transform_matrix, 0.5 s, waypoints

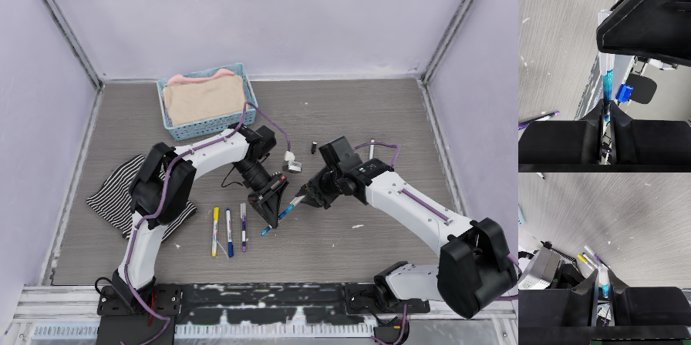R 238 -107 119, 35 34 -87, -63 -60 -49, 14. L 170 -33 114, -62 -60 -51, -36 -36 86, 8. Camera -159 -9 949, 49 1 -87, 0 -100 -2
right matrix: 0.692 -0.631 0.351 0.238 -0.722 -0.604 0.338 -0.107 -0.001 -0.487 -0.873 0.119; gripper: 0.014
left matrix: 0.696 -0.355 -0.624 0.170 -0.718 -0.361 -0.595 -0.033 -0.014 0.862 -0.507 0.114; gripper: 0.008

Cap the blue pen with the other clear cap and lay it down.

right matrix: 0.724 -0.605 0.332 0.230 -0.690 -0.629 0.358 -0.097 -0.008 -0.488 -0.873 0.117; gripper: 0.000
left matrix: 0.696 -0.356 -0.624 0.170 -0.718 -0.360 -0.595 -0.033 -0.012 0.862 -0.506 0.114; gripper: 0.000
